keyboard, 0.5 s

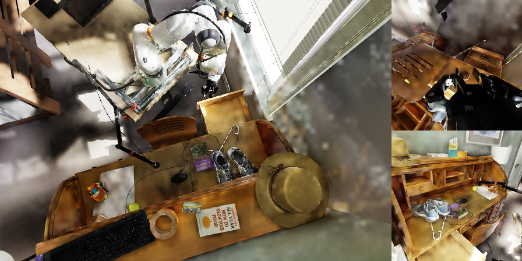R 83 1590 542, -23 73 -65, 83 50 26, 49. Camera 1642, 0 98 18, 100 0 0

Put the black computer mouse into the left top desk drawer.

> d34 r80 w4 i12 e1 l1 z6
